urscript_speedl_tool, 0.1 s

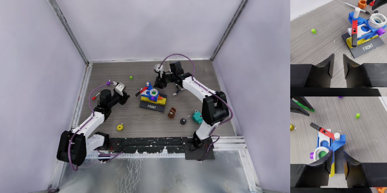R 46 784 535, -85 48 22, 27 3 96, 30. L -150 814 470, 60 32 73, 78 0 -63, 26. Camera 956, -3 87 49, 100 3 0

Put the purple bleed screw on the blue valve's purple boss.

speedl(in_tool([-0.021, -0.030, -0.082, 0.00, -0.13, 0.00]), a=5) # right
rq_move(152) # right
speedl(in_tool([-0.044, -0.139, 0.008, 0.26, 0.06, -0.07]), a=5) # left
rq_move(164) # left
